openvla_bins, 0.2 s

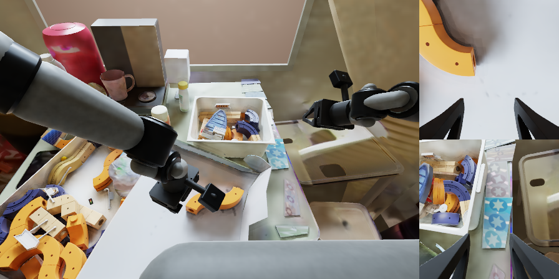R 296 -60 598, -25 3 97, 96 10 25, 41. L -76 150 506, -2 69 72, -44 64 -63, 50. Base. Camera 608, 1 -70 -71

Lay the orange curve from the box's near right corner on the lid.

128 128 128 128 128 128 118 117 130 123 128 134 135 127 128 128 128
